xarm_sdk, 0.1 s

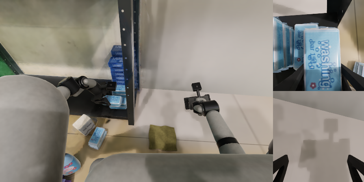R 584 -287 30, 73 -13 -68, 3 -97 22, 89. L 529 207 98, 6 -50 -86, -99 9 -12, 51. Base. Camera 64 58 662, 69 0 -73, 1 -100 0
right.set_servo_cartesian([584.1, -287.2, 29.7, 161.8, -44.7, 14.7])
right.set_gripper_position(844)
left.set_servo_cartesian([529.2, 207.3, 97.7, -172.3, -29.6, -98.8])
left.set_gripper_position(479)
base.move(0.0, 0.0, 0.0)

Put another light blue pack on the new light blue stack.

right.set_servo_cartesian([584.2, -287.1, 29.8, 161.6, -44.7, 14.9])
left.set_servo_cartesian([545.8, 196.0, 100.2, -172.2, -29.7, -99.0])
left.set_gripper_position(90)
